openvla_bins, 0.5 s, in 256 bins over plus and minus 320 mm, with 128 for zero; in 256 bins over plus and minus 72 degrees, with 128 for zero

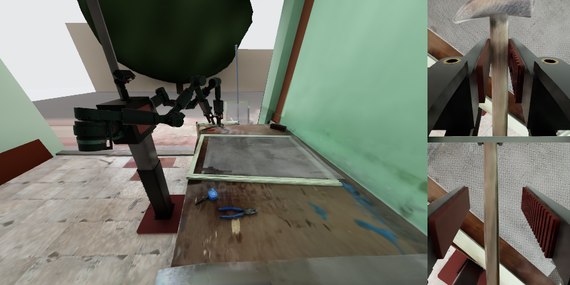R -19 -176 1050, 32 68 66, 60 40 -70, 50. L 48 -171 1120, 5 84 54, 60 40 -69, 16. Camera 674, 0 -87 -50

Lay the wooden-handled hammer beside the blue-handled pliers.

128 128 128 128 128 128 153 129 117 120 128 128 128 0
